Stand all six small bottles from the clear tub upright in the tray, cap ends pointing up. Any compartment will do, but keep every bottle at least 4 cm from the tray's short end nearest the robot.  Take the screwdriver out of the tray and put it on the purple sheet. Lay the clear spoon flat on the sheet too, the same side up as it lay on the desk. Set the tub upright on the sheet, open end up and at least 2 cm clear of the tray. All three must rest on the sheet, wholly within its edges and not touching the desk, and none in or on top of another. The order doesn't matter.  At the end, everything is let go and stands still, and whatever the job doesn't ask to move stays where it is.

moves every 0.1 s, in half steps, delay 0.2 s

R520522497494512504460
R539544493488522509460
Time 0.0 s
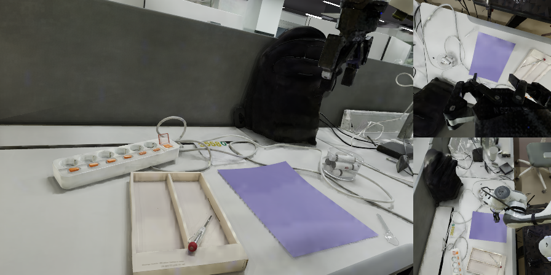C521 R572517388509599509425513436089e588402276

R546552491486526510460
R555564490482532508460
R557568491481534510460
R549560495482530508469
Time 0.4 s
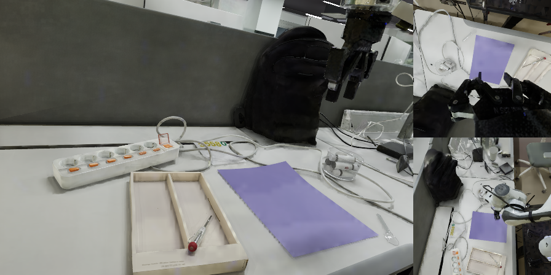C521 R577522387507600503419508442062e587403279

R552560498482532508479
R556562499480534508488
R549556499481530506500
R554560498479532505500
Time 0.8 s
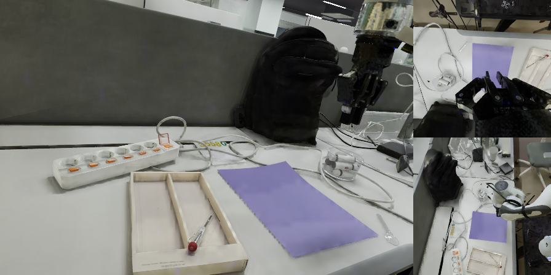C521 R584532384503600494411500455027e586404287

R556562497476532506500
R549556499479530505500
R554560498477530504500
R556562497475532504500
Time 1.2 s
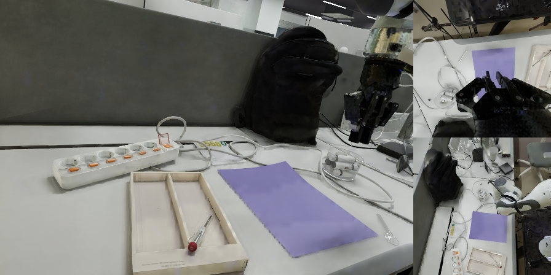C521 R593541383499599484405494470026e584406296

R549556499477528504500
R553560500476530502500
R556564499476532502500
R549556501478530501500
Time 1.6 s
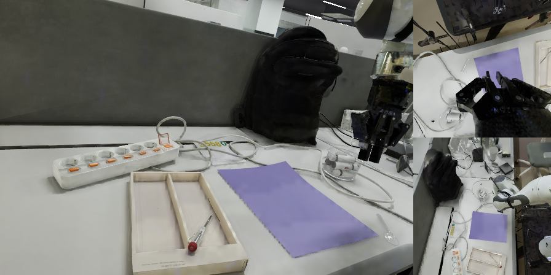C521 R601550381495597474402491485026e583410307

R553562500477532500500
R556564499473534499500
R549556501475532499500
R553560500474532497500
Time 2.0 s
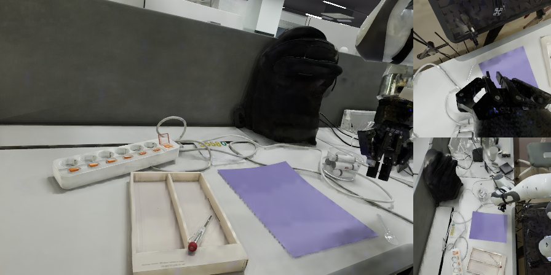C521 R609559379491593465400490500026e583417318

R551560502475532497500
R546556502475530497500
R532542505482524498500
R528534506484520498500
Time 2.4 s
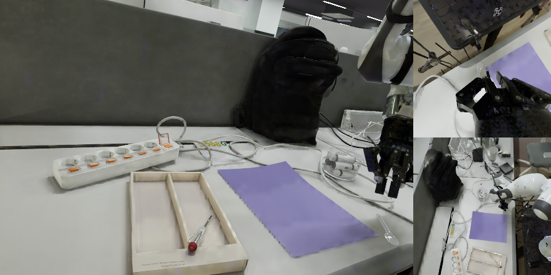C521 R617568378487589456401493515026e585425329

R523528506486518497500
R519522505488518498500
R519520505488516498500
R516516504489514500500
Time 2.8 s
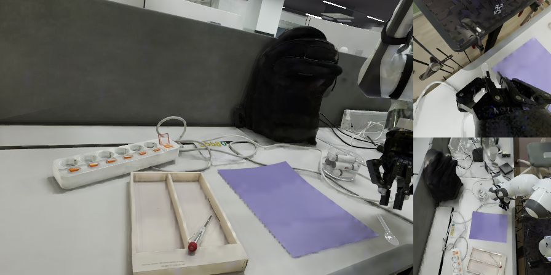C521 R621574377485586451403496523026e587432335

R513514505491514501500
R511512504492514499500
R511512504492514499500
R509512503492512499500
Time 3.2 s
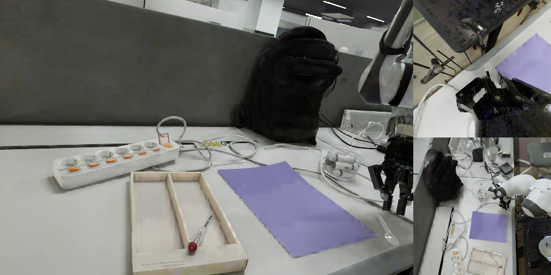C521 R624577377484584448404499527026e588436338

R505508504494510500500
R503504503496510500500
R499500504497508501500
R499496504497508501500
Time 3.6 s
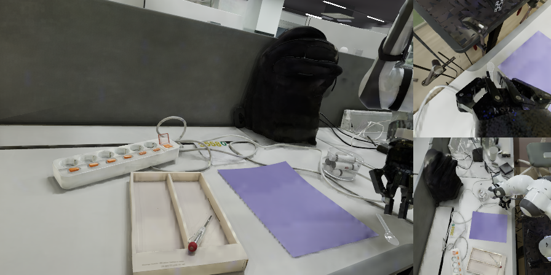C521 R626579377484583446404500530026e589439340

R497494503497508503500
R497494503497506503500
R499496504
hold
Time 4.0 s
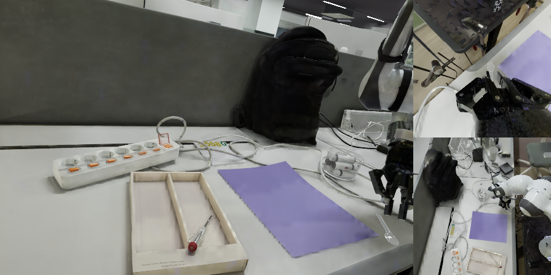C521 R626579377483582446405500531026e589440341

hold
hold
hold
hold
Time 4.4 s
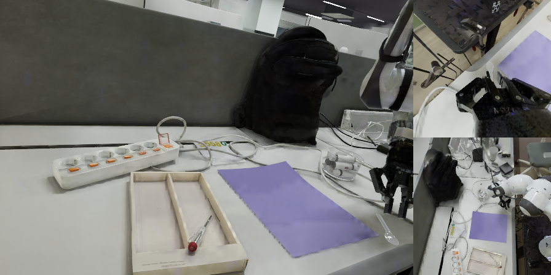C521 R626578377481581445406500533026e590440341

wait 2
R498514499501496498500
R497526501501492498500
R496536500503488499500
R497534501503488499500
R501532503503490499500
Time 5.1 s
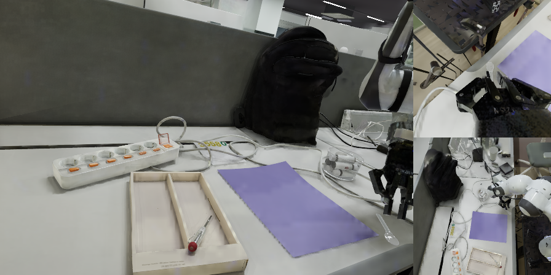C521 R625580377481581445405500533026e590441342

R505530504503492499500
R506522507504492500500
R506520507504492500500
R504518506504494500500
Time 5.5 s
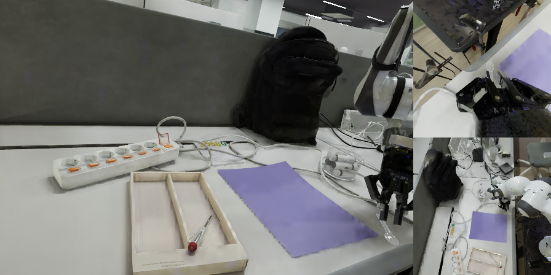C521 R625583376482581444405501531026e589444343

R504518506504494500500
R504520506506494500500
R504520508506494502500
R502520507506494502500
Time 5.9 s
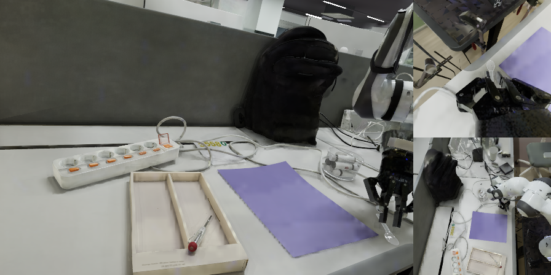C521 R625585376483581443405501530026e589445344

R502520507506494502500
R502520507506496502500
R504516508506496502500
R504514508506496502500
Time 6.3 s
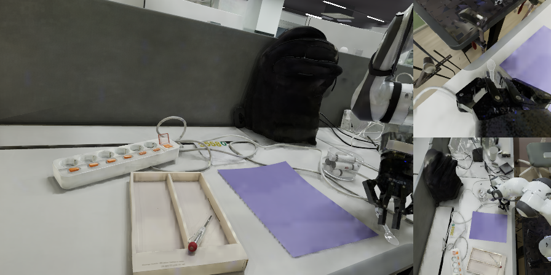C521 R625586376483581443405502530026e589446344

R504512508506496502500
R504510508506496502500
R502510505506496502500
R502508505506496502500
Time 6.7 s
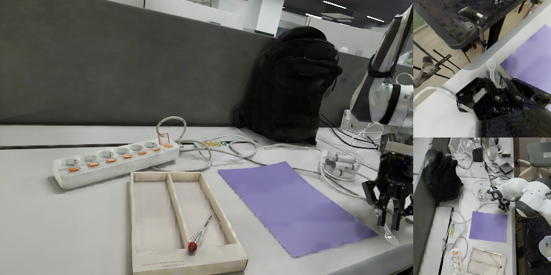C521 R625587377484581443405502530026e589446344

R501506503
R500504500
R500504500503500499474
R500502500503500499474
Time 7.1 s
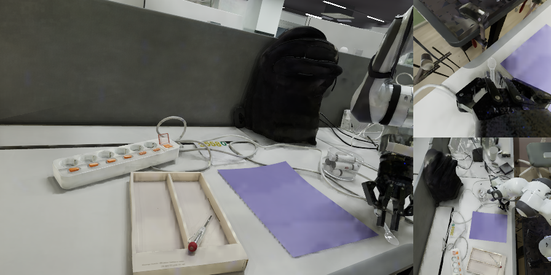C521 R625588377484581444404500528026e589446345

R500504500501500498477
R503504497501500498487
R504504495501500498489
R504504495501500498489
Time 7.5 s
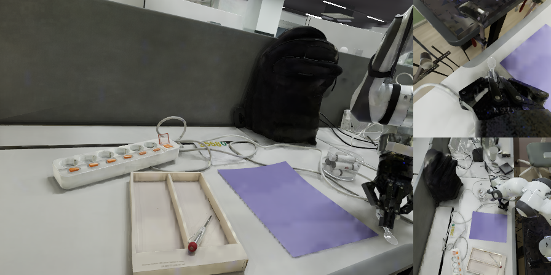C521 R625588378483582445404499528011e589446344

R504504495501500498489
R504504495
R504504495
R504504495
R501476496
R500450496
R485440501503486499490
R469434503505476498490
R448444502503460497490
R434456501503450497490
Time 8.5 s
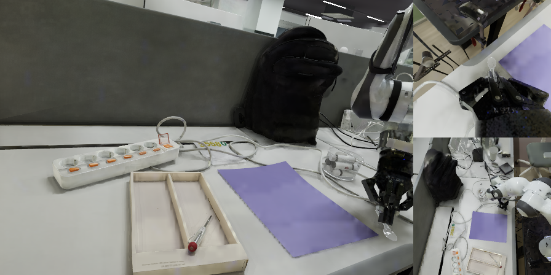C521 R625585380484583446403498526011e589445344

R425470502502444494490
R427478503500442494490
R431480502500440494490
R435478502498440495490
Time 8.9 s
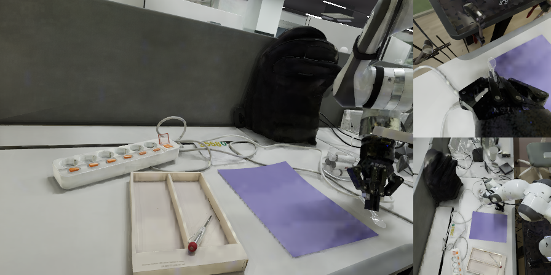C521 R615581384496584446400498504011e582440341

R441478504495442496490
R445478503493446495490
R468480501496460494490
R478488501496468494490
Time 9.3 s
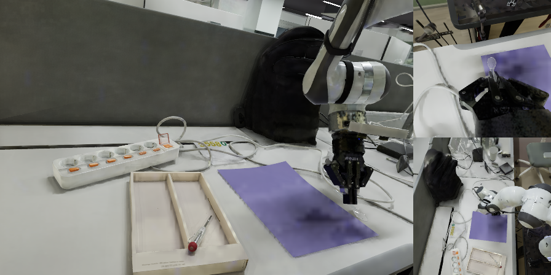C521 R603580387512584447403499476011e574439339

R487494501496472494490
R496506500497478497490
R501514498498484495490
R507518498498490495490
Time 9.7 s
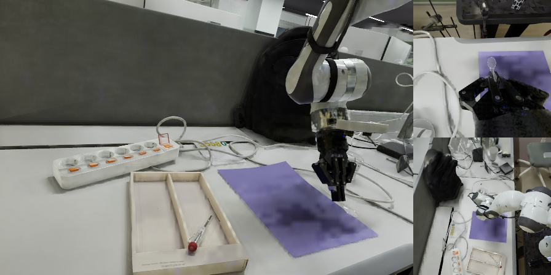C521 R597580387520583448408498462011e570439339

R511514498498492493490
R511512498498492493490
R510510502498494493490
R510512502498494495490
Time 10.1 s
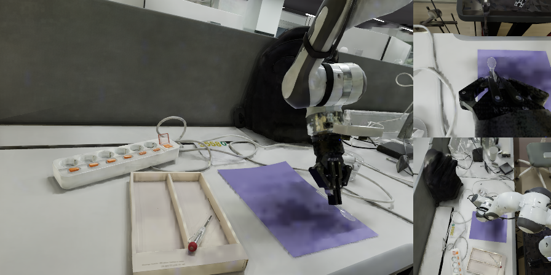C521 R597583387521583448409498459011e569441340

R510514502498494495490
R510512502500494496490
R510508502500494496490
R508502503500496496490
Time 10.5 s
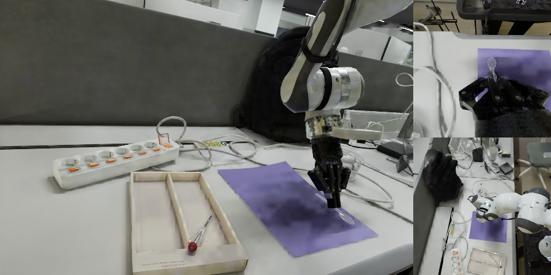C521 R597586387522582448409498458011e569442340

R508498503500496496490
R508496503500496496490
R508496501500496496490
R508496501500496496490
R506498500
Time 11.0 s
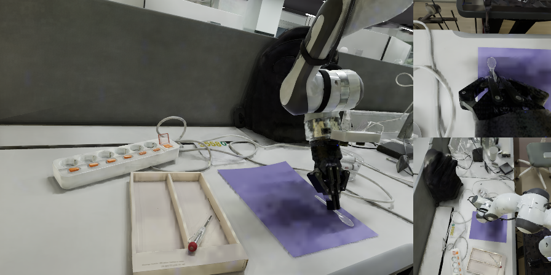C521 R597587387523583448409498458011e569443341

hold
hold
hold
hold
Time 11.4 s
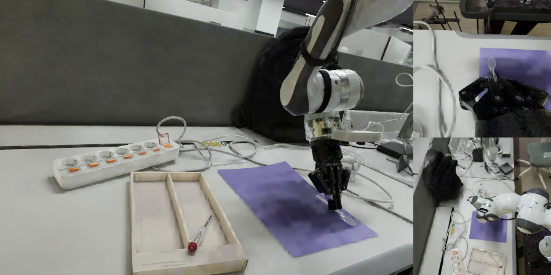C521 R598586387524582448410499456011e569443341

hold
hold
hold
hold
hold
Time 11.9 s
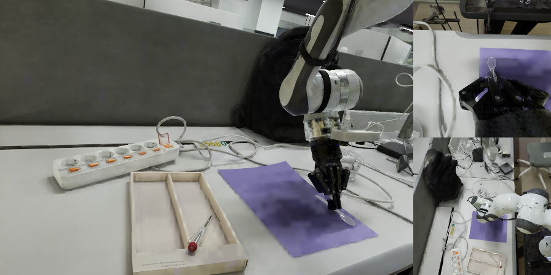C521 R598586387525582449410500456011e569443341

hold
R501498498498500499527
R500498500498500499527
R500498500498500499527
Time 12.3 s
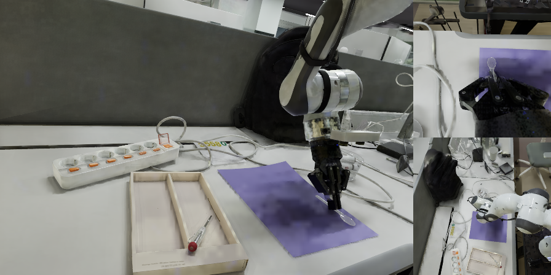C521 R598586387525582449410500457011e569443341

R500498500498500499518
R501498498498500499509
hold
hold
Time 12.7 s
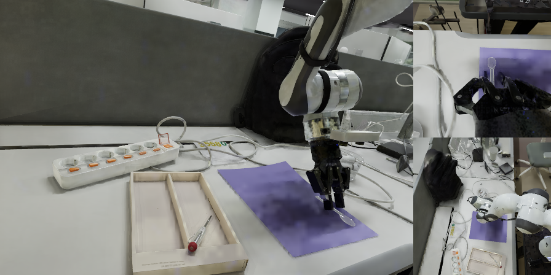C521 R598587387525582449410500456038e569443341

hold
hold
hold
hold
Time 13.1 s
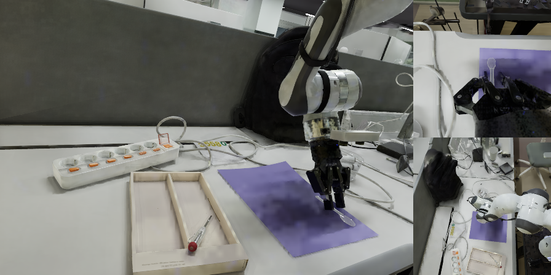C521 R598586387525582448410500456039e568443341

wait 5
R500470500
R500440500
R502420507503504497500
R500408511508508495500
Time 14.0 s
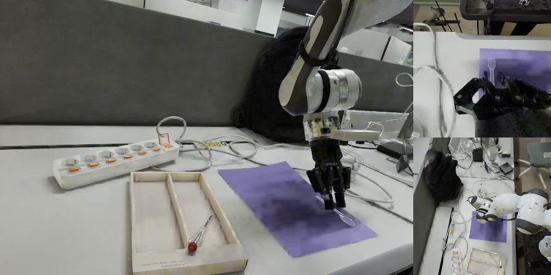C521 R598585387526581448410500456039e568443341

R506422519516518487500
R512442526520528480500
R518460528524534475500
R521472531527536474500
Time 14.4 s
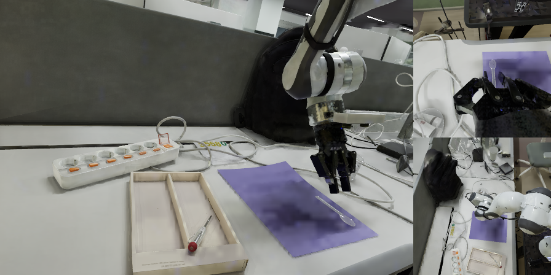C521 R599575391527582450408507461039e568438338

R522478538529536472500
R521480546532538471500
R523480549534538472500
R524482551534538472500
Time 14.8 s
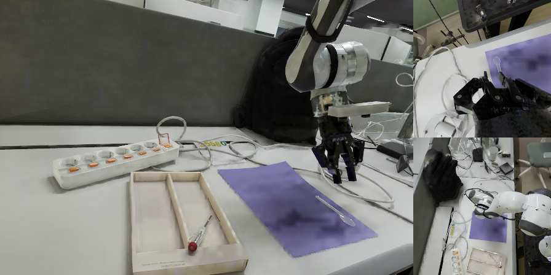C521 R603571396531583454405524480039e566437336

R525484554534538472500
R527488555533538474500
R526490556535538474500
R528492557535538474500
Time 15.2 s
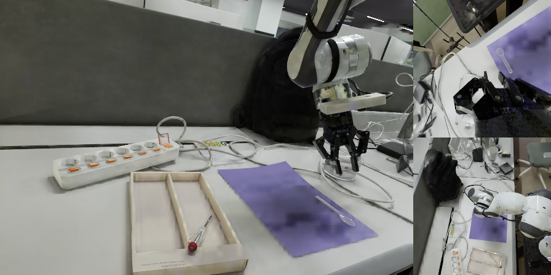C521 R606567403535585461408539505039e564436335

R528492557537538475500
R526492556536538477500
R526492556536538477500
R524494556537540480500
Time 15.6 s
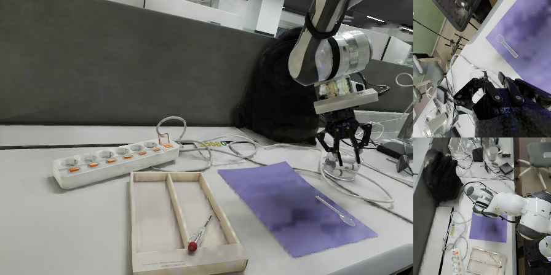C521 R611564411539586468418549529039e562438335

R524494556539540480500
R524494556538540482500
R524496556540540485500
R522496557540540485500
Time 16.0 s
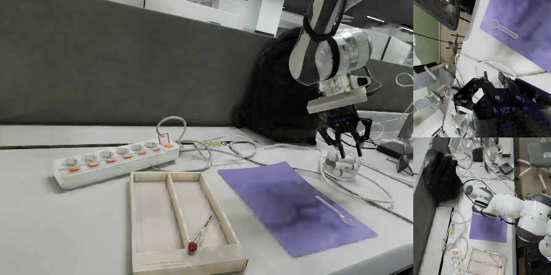C521 R615561418545586474432551553039e560440336

R524496558541540487500
R524496558541540487500
R524496558541540487500
R524496558541540487500
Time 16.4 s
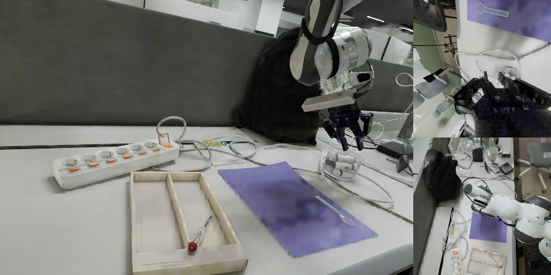C521 R619558425549585481450545574039e557443337

R524496558543538488500
R524496558542538490500
R525496558544538491500
R526496556544538491500
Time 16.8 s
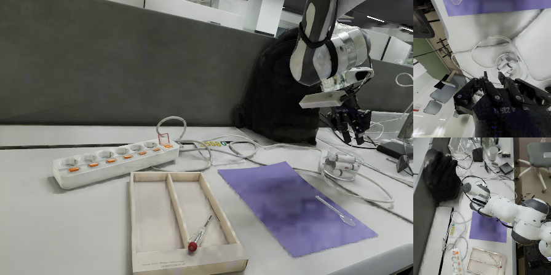C521 R623555433553584488470532590039e555446338

R528498557543536492500
R527502555543536492500
R520522544533526497500
R512536530522516499500
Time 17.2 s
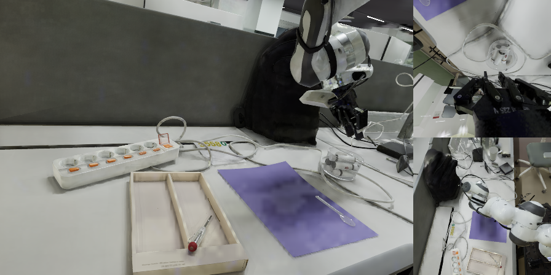C521 R626553440557582494490514599039e554451340

R508546520513508500500
R508544514510504502500
R508540514508504503500
R507536511507502505500
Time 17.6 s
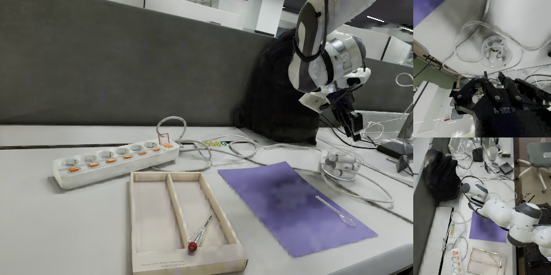C521 R628555444559581497499504600039e553455341

R505532510506502507500
R507532511506502507500
R507532511506502507500
R505528510505502508500
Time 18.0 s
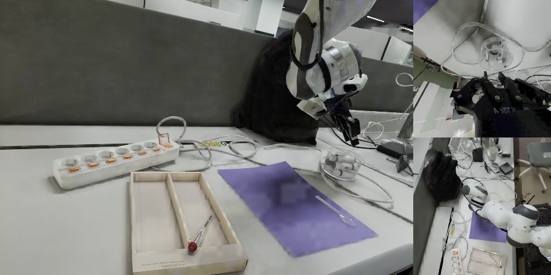C521 R628559444560580498500503600039e552458342

R505524510505500508500
R503520510505500508500
R501516509505500508500
R501516509505500508500
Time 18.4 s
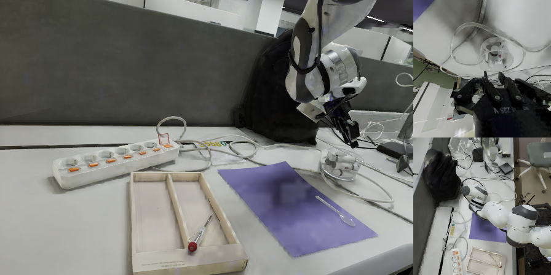C521 R629561444561579498501502600039e552460343

R502516507505500510500
R502514505504500508500
R501510503500500506500
R499504502
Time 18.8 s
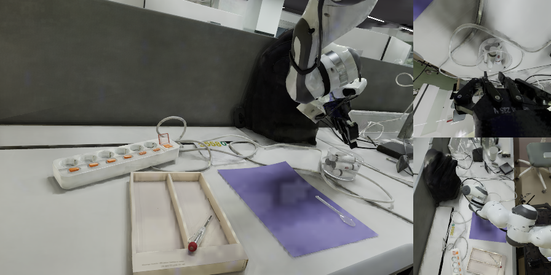C521 R629562445559581499501500600039e552460343

R496500500
R496498500
R497498497
R497498497
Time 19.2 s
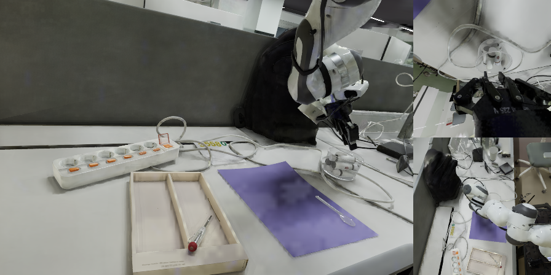C521 R629563446558582500501499600039e554460344

R500498496
R500498496
R500498496
R500498496
R500498496
R500498496
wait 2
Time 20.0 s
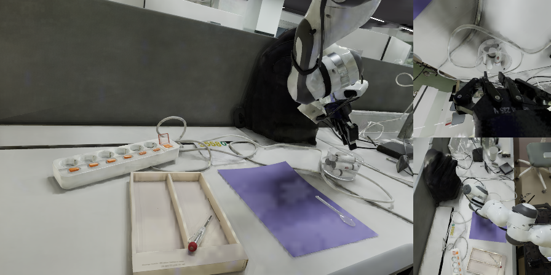C521 R629563446557582499501500600039e554460344

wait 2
R496516499501500503500
R492532497502500507500
R492538497502500507500
R498542499502498507500
R504540501
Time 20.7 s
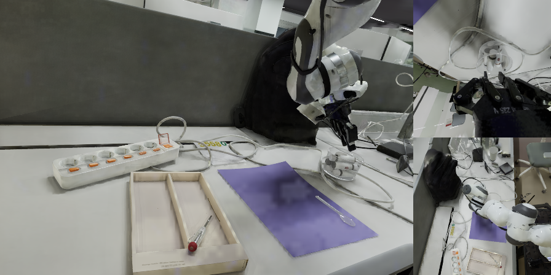C521 R628564445556583499502501600039e554460344

R507538505
R508532507
R507532509
R507532509
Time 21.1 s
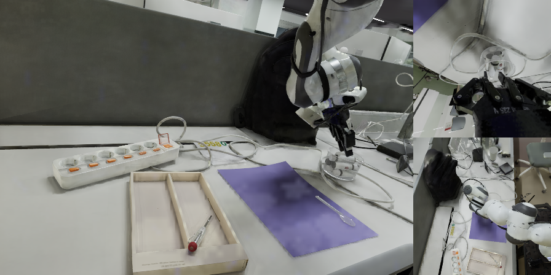C521 R627569444553585498502502600039e555461345

R509530510
R509530512
R510530512505498498500
R510524512505498498500
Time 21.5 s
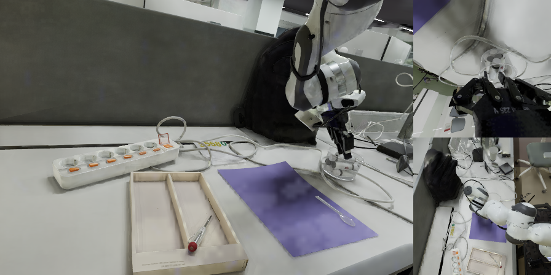C521 R627571443553585498502502600039e555462345

R512520515505498498500
R512516515505498498500
R510516514505498498500
R510516514505498498500
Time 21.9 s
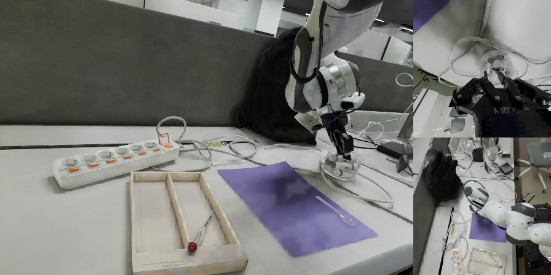C521 R627572443553585497502502600039e555463345

R510516514505498498500
R509514512
R508510507
R502506505
hold
